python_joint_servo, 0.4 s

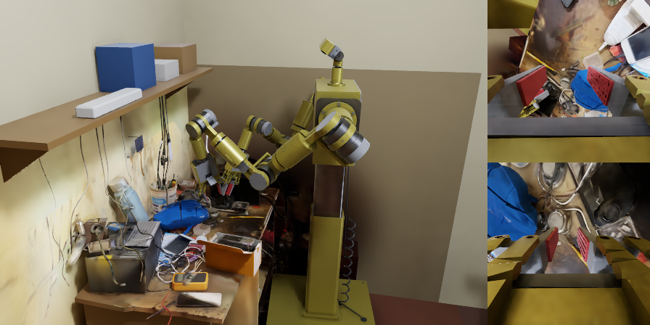R joints -67 107 -152 95 1 -102 -79, 466 -40 111, 32 20 -93, -54 -77 -35, 30. L joints -132 -111 100 -85 -19 126 -161, 479 180 192, -11 -39 -91, 77 55 -32, 60. Camera 126 1768 928, 13 -93 -34, -99 -14 0
right.servo_j([-1.169, 1.868, -2.645, 1.654, 0.015, -1.774, -1.372])
right.gripper.move(0.030)
left.servo_j([-2.308, -1.932, 1.738, -1.481, -0.334, 2.203, -2.818])
left.gripper.move(0.060)

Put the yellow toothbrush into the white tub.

right.servo_j([-1.284, 1.930, -2.772, 1.600, 0.006, -1.844, -1.738])
left.gripper.move(0.062)
